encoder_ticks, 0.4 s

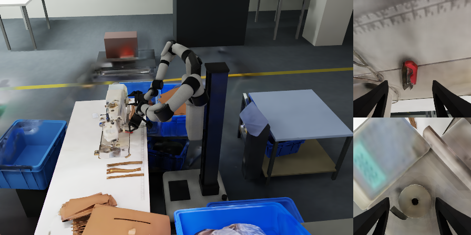R joints -85 66 -111 -131 -112 -16 -76, 448 -218 135, 88 -36 -30, 2 67 -74, 55. L joints -69 38 -85 -115 -65 -19 -54, 435 -20 41, 42 -15 -89, 30 95 -2, 52. Torso joints 520. Base. Camera 327 1641 1245, -9 -82 -56, -99 11 0
1077,2794,790,562,774,1861,1181,55,1261,2478,1079,742,1309,1837,1432,52,520,0,0,2048

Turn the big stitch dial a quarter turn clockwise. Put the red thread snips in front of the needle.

1058,2775,781,578,793,1867,1185,56,1276,2428,1103,812,1309,1817,1432,53,520,0,0,2048
